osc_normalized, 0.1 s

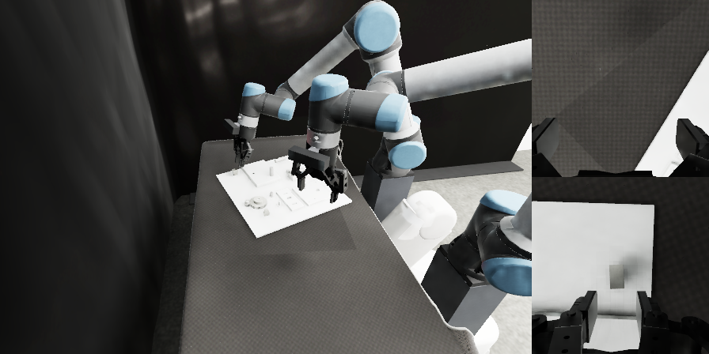R 626 -307 65, 24 10 -96, 34 -94 -1, 30. L 449 119 207, 0 0 -100, 71 -70 0, 85. Camera 672 709 696, -12 -81 -57, -99 15 -1

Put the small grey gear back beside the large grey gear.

[0.000, 0.000, 0.000, 0.000, 0.000, 0.000, 0.29, 0.000, 0.000, 0.000, 0.000, 0.000, 0.000, -1.00]
